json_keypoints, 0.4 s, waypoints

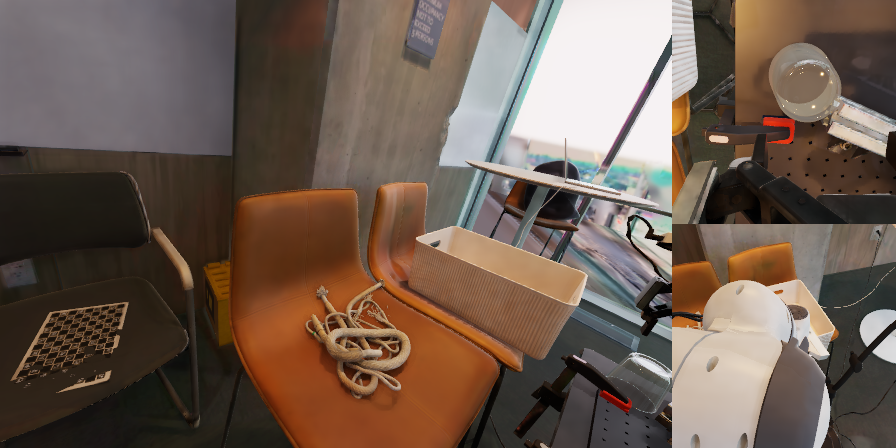R 257 -165 137, -4 2 -100, -99 -14 4, 84. Camera 387 553 410, 68 -62 -38, -61 -77 17
{"arm": {"points": [261.3, -167.5, 256.8, 308.2, -157.9, 135.0, 204.9, -172.4, 138.8]}}

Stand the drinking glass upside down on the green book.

{"arm": {"points": [264.3, -172.8, 261.2, 314.9, -162.8, 141.0, 212.3, -181.8, 141.5]}}
